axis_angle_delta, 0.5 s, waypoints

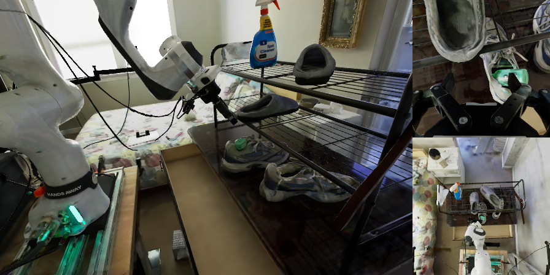R 537 104 168, 57 -13 -81, -18 -98 4, 88. Camera 280 -556 444, 20 88 -44, 96 -26 -9

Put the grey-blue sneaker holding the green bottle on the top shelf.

position: -8.9 -7.5 -9.0; rotation: 0.13 0.67 0.73 20.8
